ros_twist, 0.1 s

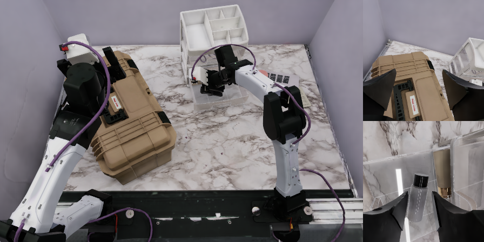R 491 -83 51, 28 53 -80, 95 0 33, 44. L 343 264 384, 98 16 -8, 17 -97 18, 87. Camera -165 41 952, 49 -1 -87, -2 -100 0

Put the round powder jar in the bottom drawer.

right_twist: {linear: {x: 0.006, y: -0.003, z: 0.137}, angular: {x: 0.00, y: 0.00, z: 0.00}}
right_gripper: {position: 0.044}
left_twist: {linear: {x: 0.000, y: 0.000, z: 0.000}, angular: {x: 0.00, y: 0.00, z: 0.00}}
left_gripper: {position: 0.087}
